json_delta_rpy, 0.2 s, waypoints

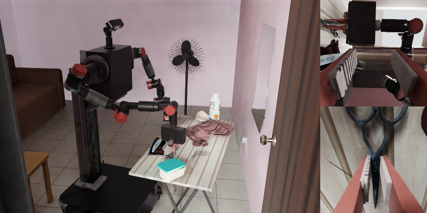R 468 -135 15, 1 1 -100, -99 14 -1, 11. L 371 29 170, 35 -94 -1, 1 -1 100, 40. Camera 950 -1673 888, -32 88 -34, 94 35 0

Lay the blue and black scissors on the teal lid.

{"right": {"position": {"x": -0.2, "y": -0.2, "z": 7.3}, "rotation": {"roll": 0.0, "pitch": 0.1, "yaw": 0.0}, "grip": 0.00}}
